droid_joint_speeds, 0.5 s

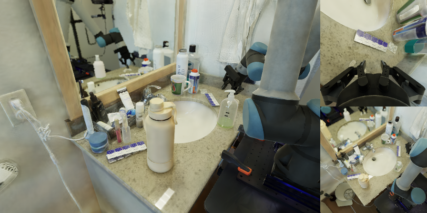R joints -248 -71 132 -166 -71 233, 380 -371 58, 40 -11 -91, 79 -46 40, 50. Camera 121 582 499, 53 -67 -51, -79 -62 0

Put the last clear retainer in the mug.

[0.24, 0.03, -0.39, 0.81, -0.52, -0.95, 0.41]
